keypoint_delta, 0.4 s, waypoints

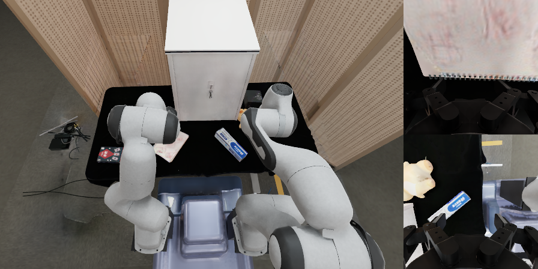R 278 823 472, 0 100 0, -2 0 -100, 85. L -238 1111 661, -30 93 19, -48 2 -87, 85. Camera 1122, 2 86 51, 100 -2 0

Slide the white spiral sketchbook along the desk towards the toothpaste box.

L521502469502500482496506495
